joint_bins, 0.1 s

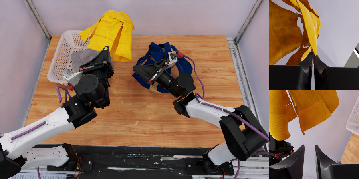R joints 35 86 42 60 -18 81, 313 13 304, 58 77 26, 34 6 -94, 19. L joints -56 64 58 16 -67 -90, 301 122 419, 98 20 6, -9 15 99, 2. Camera -161 -6 962, 50 3 -87, 3 -100 -2

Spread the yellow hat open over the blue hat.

124 134 133 133 119 130 59 128 128 128 128 128 128 0
